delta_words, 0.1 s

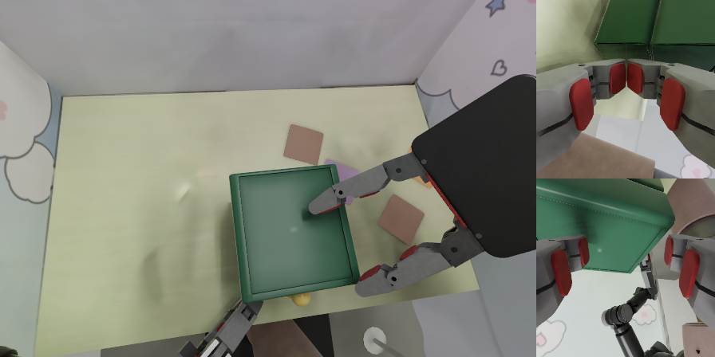R 152 371 11, -54 77 -34, 44 -8 -89, 106. L 42 579 -89, 65 39 66, 29 -92 26, 9. Camera 629, 11 95 28, 99 -12 0

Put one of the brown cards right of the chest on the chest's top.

R right 41 up 13 away 24 ccw 3 tipright 6 close 42 L left 14 up 12 near 21 tipaway 3 cw 1 tipleft 2 open 13
